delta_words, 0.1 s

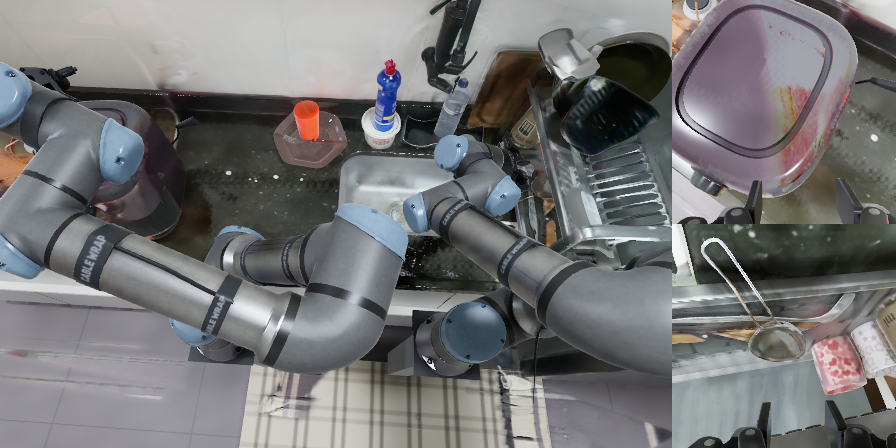R 491 831 517, 82 54 19, -10 -19 98, 40. L -465 617 425, -21 91 35, 87 1 50, 53. Camera 1005, 0 91 41, 100 0 0

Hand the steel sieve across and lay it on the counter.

R right 5 down 36 near 22 tipnear 7 ccw 2 tipleft 8 close 1 L tipaway 0 open 1
